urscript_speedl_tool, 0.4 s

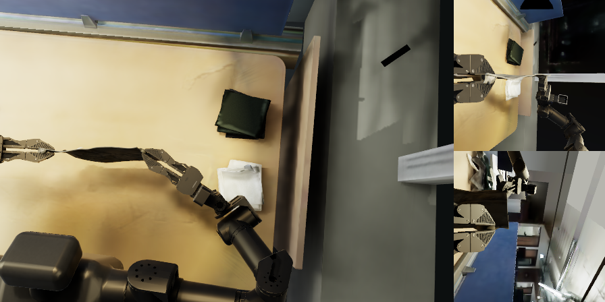R -233 1091 131, -84 -15 53, 54 -5 84, 9. L -529 1114 141, 94 33 -1, -1 0 -100, 9. Camera 1435, 0 99 13, 100 0 0

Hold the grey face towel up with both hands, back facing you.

speedl(in_tool([-0.035, -0.004, -0.002, 0.00, 0.09, 0.05]), a=5) # right
rq_move(255) # right
speedl(in_tool([-0.002, 0.002, -0.004, -0.01, -0.12, 0.00]), a=5) # left
rq_move(255) # left
